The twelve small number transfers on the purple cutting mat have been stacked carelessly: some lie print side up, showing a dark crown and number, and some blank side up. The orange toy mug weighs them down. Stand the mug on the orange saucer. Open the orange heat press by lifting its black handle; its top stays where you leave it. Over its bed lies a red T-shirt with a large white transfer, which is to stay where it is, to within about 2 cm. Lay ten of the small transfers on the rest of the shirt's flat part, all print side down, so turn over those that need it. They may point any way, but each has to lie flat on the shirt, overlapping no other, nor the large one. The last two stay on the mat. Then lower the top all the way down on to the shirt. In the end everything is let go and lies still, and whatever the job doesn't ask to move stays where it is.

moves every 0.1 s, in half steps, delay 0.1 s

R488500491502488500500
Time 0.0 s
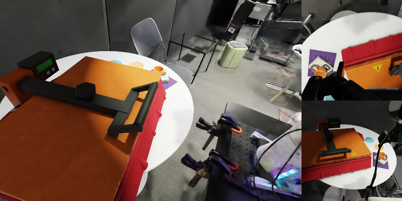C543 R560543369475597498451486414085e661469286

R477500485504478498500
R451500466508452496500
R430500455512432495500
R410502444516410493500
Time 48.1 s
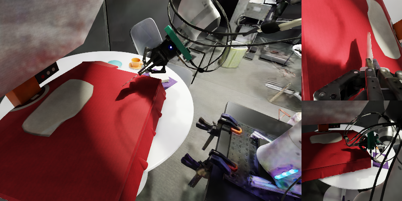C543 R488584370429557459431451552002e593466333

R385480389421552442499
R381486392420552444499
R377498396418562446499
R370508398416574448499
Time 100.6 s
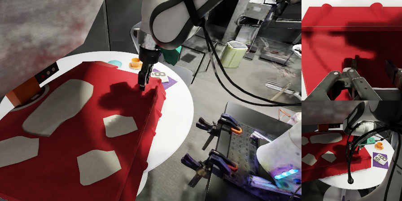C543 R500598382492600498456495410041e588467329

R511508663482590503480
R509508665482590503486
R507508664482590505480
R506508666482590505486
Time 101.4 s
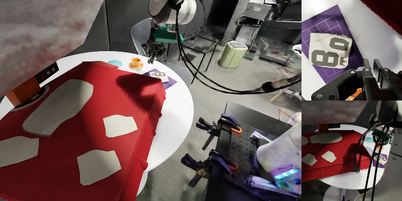C543 R507603430485599500404485475004e580482347

R487610531490516504500
R483608515492508504500
R484586505494506504500
R484562501496504506496
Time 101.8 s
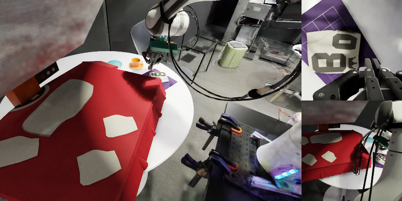C543 R507617433486599498403486480004e576489353

R486536499496502506514
R488522497496502506500
R488512497496502506500
R490508498496502506493
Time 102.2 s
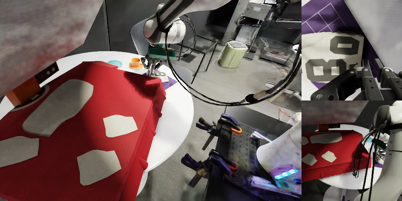C543 R506623434486599499403486480017e574493355

R490506496494502506486
R492504494494502506488
R492504494494502506500
R492502494494502506500
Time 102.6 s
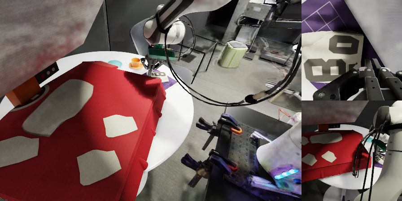C543 R506623434486599499403486480004e573494355

R492502494494502506500
R496502494496500506500
R498500496
hold
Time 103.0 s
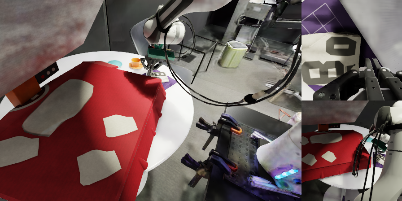C543 R505623434483599497403483482004e574494356

hold
hold
hold
hold
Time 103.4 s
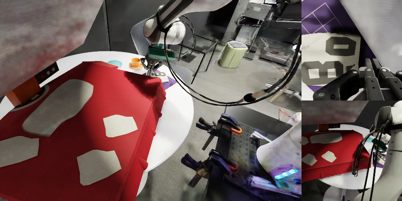C543 R505623434483598497403482481004e574494356

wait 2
R504504500
R506508500
R506510500
R506510500
R504508500
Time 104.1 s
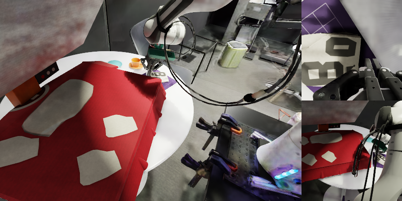C543 R505624433483598496403482481004e574494356

R504506500
R502504502
R502504502
hold
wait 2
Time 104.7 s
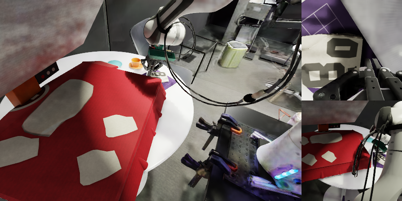C543 R505625434483598496403483481004e574495356

hold
hold
hold
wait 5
R500500498500500500540
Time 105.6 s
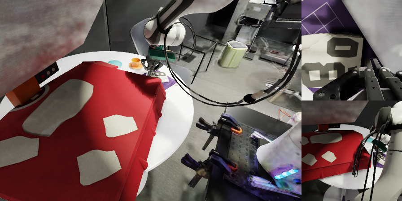C543 R505625434483598497403483481004e574495356

R500500498500500500540
R500500498500500500540
R498500498500500500540
R498500500500500500540
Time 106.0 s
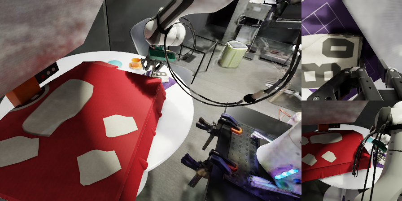C543 R505625434483598497403483481037e574495356

R498498500500500500534
R500498500500500500525
R500498500500500500516
R500498500500500500508
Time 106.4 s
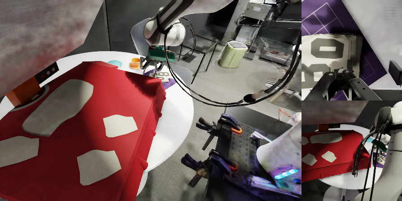C543 R505625434483598497403483481067e574495356

hold
hold
R504488500500498500500
R508478502500494498500
R524478505502474498500
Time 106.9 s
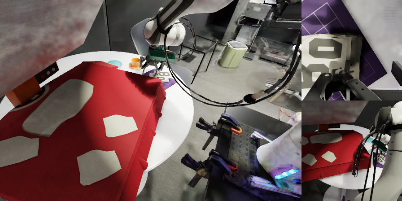C543 R505625434483598497404483480067e574495357

R540480508504454496500
R568486509506426492506
R590492510507408488506
R602496509507396486508
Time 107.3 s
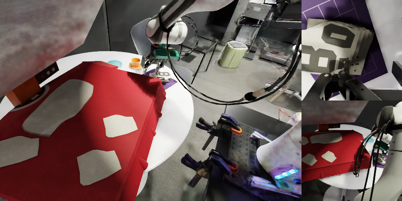C543 R513624437486599497418487445073e578493358

R606496509507390486500
R606494507509386488507
R604494505509384488500
R602492503509386488507
